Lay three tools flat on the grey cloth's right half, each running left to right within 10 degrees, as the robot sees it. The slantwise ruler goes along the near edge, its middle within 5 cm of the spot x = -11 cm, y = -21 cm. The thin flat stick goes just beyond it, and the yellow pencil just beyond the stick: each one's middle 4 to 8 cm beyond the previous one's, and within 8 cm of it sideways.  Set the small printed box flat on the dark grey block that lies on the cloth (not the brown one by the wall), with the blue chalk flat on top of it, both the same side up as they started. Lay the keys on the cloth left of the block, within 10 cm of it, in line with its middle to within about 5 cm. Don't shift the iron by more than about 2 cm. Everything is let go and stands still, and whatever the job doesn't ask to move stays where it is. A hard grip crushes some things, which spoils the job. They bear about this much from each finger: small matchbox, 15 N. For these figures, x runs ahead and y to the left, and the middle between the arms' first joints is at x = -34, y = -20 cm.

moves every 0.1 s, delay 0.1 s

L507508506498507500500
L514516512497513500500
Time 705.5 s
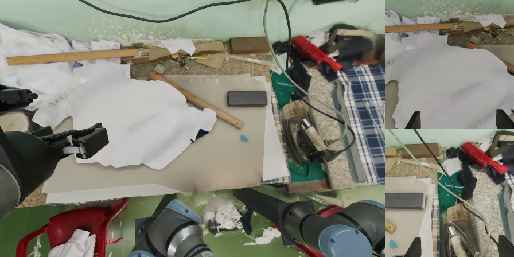C578 R631585280499587549600500504088 L447582269494587550600503506088

L530533525493528500500
L543548537490540501500
L554561546488551502500
L562570552486558503500
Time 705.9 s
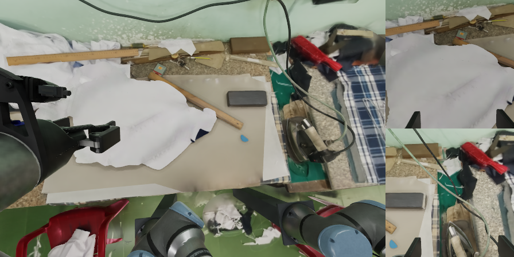C578 R631585280499587549600500504088 L455590275506590544598503481088

L566575555486562505491
L568577556486564507491
L568577557488565509483
L569577558489566511483
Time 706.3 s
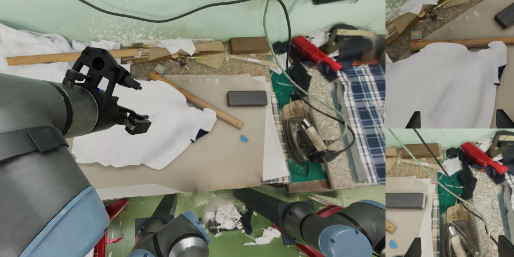C578 R631585280499587549600500504088 L470608288520594526575502434079

L569578558491566513482
L569578559492566514483
L568578559494566515482
L568578559496565515483
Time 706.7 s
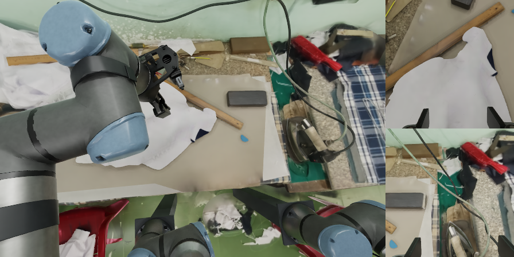C578 R631585280499587549600500504088 L487627302519598508529502404062

L566580558498564515490
L565581558500563515492
L557587551501555513500
L550591544502548512500
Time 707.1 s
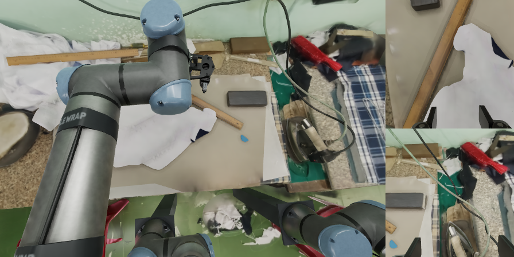C578 R631585280499587549600500504088 L502646315508600499477501403053

L537593532502535508500
L526593522502524506500
L516578513501515503500
L509565506500508502500
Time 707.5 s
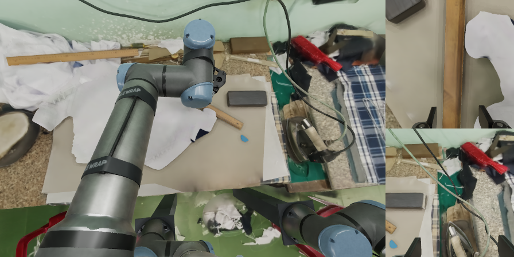C578 R631585280499587549600500504088 L511668323501600500450500413053

L504543502500504501500
L502527501
L501515500
L501508500
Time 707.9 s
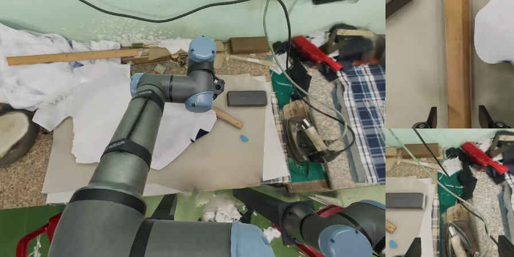C578 R631585280499587549600500504088 L512678323500600500448500415053

L500504500
L500503500
hold
hold
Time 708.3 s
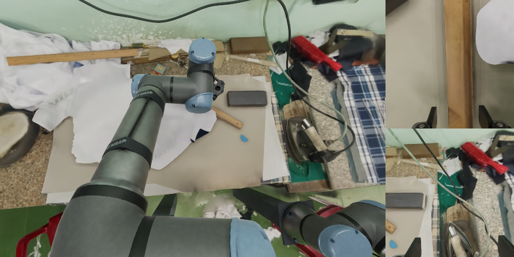C578 R631585280499587549600500504088 L512679323500600500447500415053

hold
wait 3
L504504496
L507509492500498500500
L509517490
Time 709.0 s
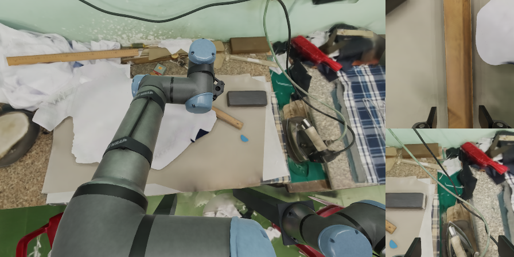C578 R631585280499587549600500504088 L512679323500600500447500415053

L510524490500497500500
L508525492
L505523495
L503516497
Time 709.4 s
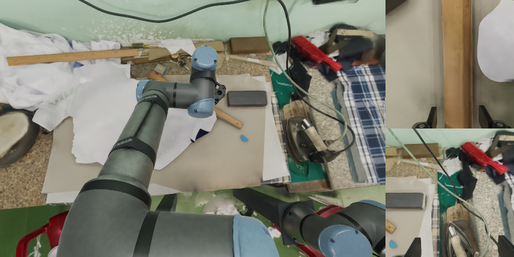C578 R631585280499587549600500504088 L515685321500600500449500414053

L501509499
L500505499500500500460
L500502500500500500460
L500500500500500500460
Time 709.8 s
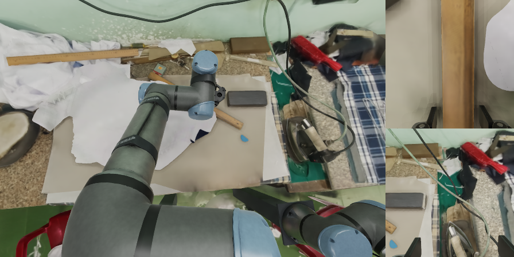C578 R631585280499587549600500504088 L515687320500600500449500414053

hold
L500499500500500500461
L500499500500500500465
L500499500500500500465
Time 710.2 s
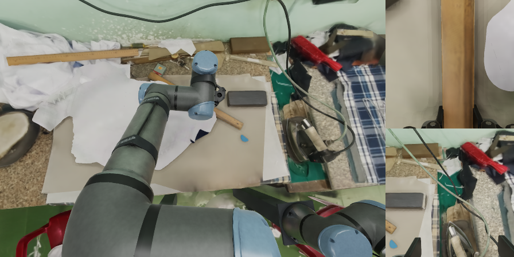C578 R631585280499587549600500504088 L515687320500600500449500414035

L500499500500500500465
hold
hold
hold
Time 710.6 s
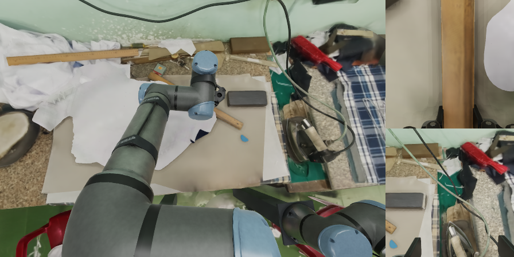C578 R631585280499587549600500504088 L515687320500600500449500414035

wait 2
L501493502
L502487504
L504475507
L505463510
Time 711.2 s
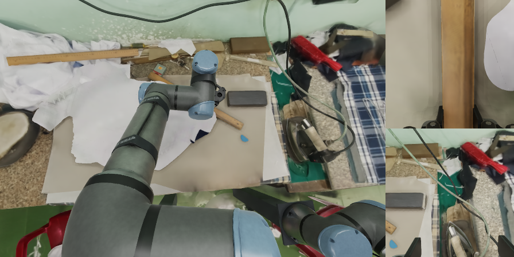C578 R631585280499587549600500504088 L515686320500600499449499414035

L506442511500500499490
L505424510500500498490
L510414494499497497490
L514411478499494496490
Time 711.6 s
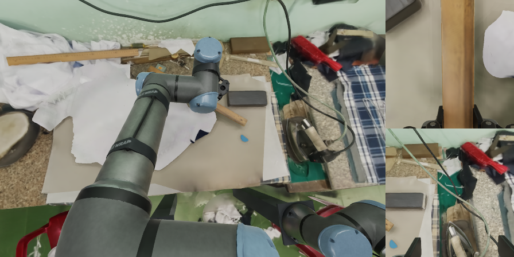C578 R631585280499587549600500504088 L516672322501600499449499414035

L522431451499489497490
L528452429500485498490
L533473412500482499490
L535488401500480499490
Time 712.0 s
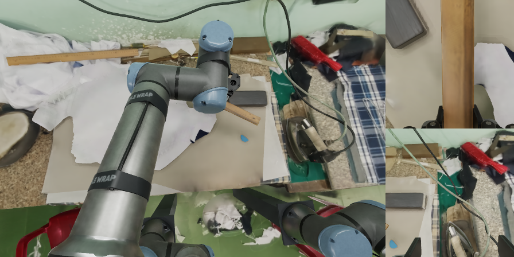C578 R631585280499587549600500504088 L522656310503600498458500409035

L536496396500479500490
L537500394500478500490
L537501393500478500490
L537502393500478500490
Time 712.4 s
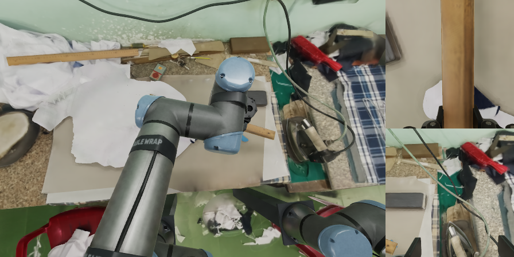C578 R631585280499587549600500504088 L530655285503600498474499403035

L536503393501479500490
L536504393501479500490
L535515397501480500490
L533525401500480500490
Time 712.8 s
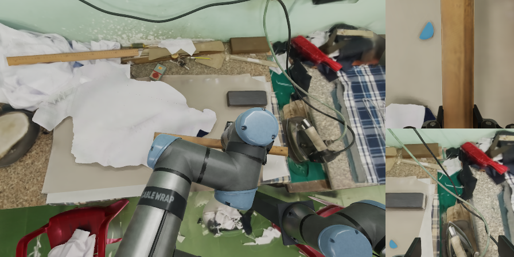C578 R631585280499587549600500504088 L539656259503600499492500400035

L526547422500484500490
L519566441500488499490
L512576462500492499490
L506580478500495500490
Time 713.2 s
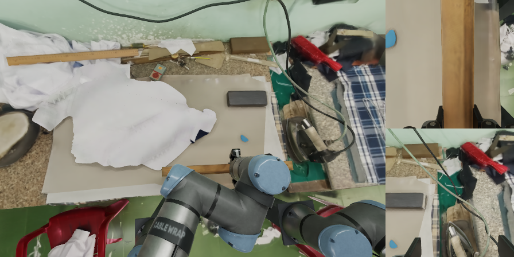C578 R631585280499587549600500504088 L545668241504600500505500400035

L503568488
L501555493
L500536496
L500522498
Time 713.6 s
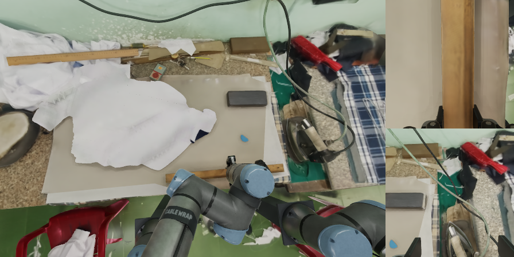C578 R631585280499587549600500504088 L545683238503600500507500400035

L500512499500500500514
L500505500500500500513
L500502500500500500513
L500501500500500500513
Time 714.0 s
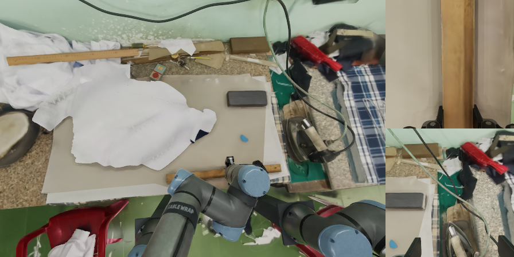C578 R631585280499587549600500504088 L545686238503600500507500400038

L500501500500500500509
hold
hold
hold
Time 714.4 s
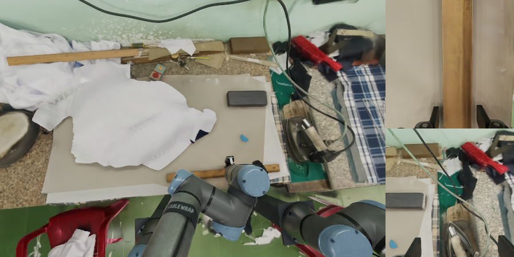C578 R631585280499587549600500504088 L545686238503600500507499400047

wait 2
L500488500
L500477501
L492455512501497500500
L485436525501494500500
L474425540501490500500
L466419552500486500500
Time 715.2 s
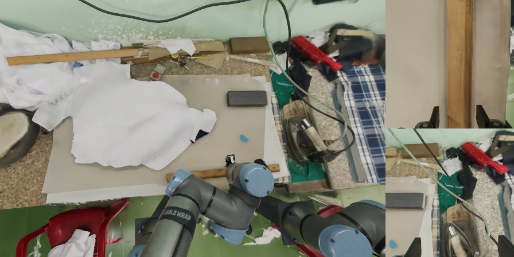C578 R631585280499587549600500504088 L543676241503600500510500400047

L456427564500483499514
L448436574501480498514
L442455582501478497514
L437471588502477496514
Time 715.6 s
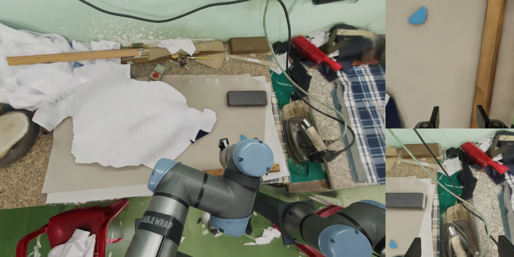C578 R631585280499587549600500504088 L533659257504600501524500403060

L434484592502477496500
L432493594502476496500
L431498595502476496500
L431501596503476496500
